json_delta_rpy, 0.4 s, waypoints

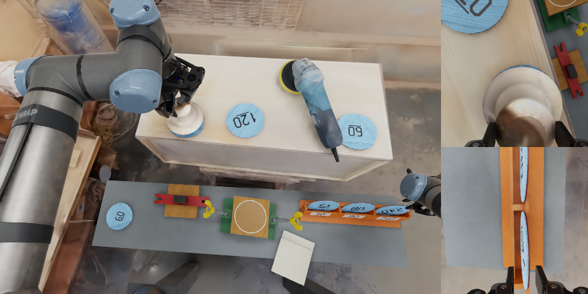R 400 -592 848, -20 0 -98, 98 -1 -20, 26. L 592 244 1193, 1 -4 -100, -92 38 -3, 64. Camera 252 84 1770, 35 5 -94, 6 -100 -3

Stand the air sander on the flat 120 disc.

{"right": {"position": {"x": -0.2, "y": 0.1, "z": -0.1}}, "left": {"position": {"x": -0.1, "y": 0.0, "z": 13.4}, "rotation": {"roll": 0.1, "pitch": -0.4, "yaw": 0.0}, "grip": 0.28}}
